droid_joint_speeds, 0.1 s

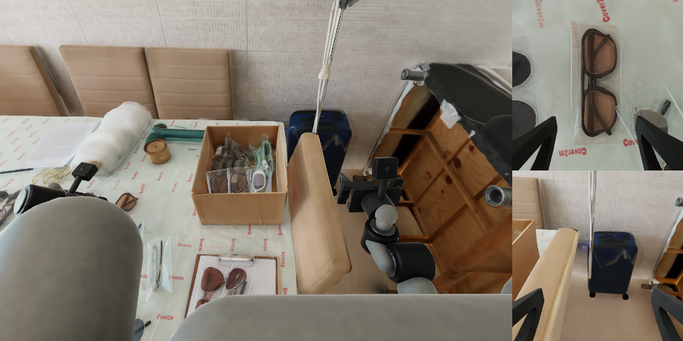R joints 40 15 0 -146 0 23 0, 486 -197 225, 98 0 -18, 1 -100 4, 89. L joints 8 33 29 -97 -16 46 -61, 482 501 98, 50 -10 -86, -22 -98 -2, 66. Torso joints 708. Base. Camera 64 61 683, 70 0 -72, 0 -100 0

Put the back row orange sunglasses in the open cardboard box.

[0.00, 0.00, 0.00, 0.00, 0.00, 0.00, 0.00, 0.01, -0.08, 0.00, 0.00, 0.20, 0.01, -0.10, 0.00, 0.20, 0.000, 0.000, 0.000, 0.00]
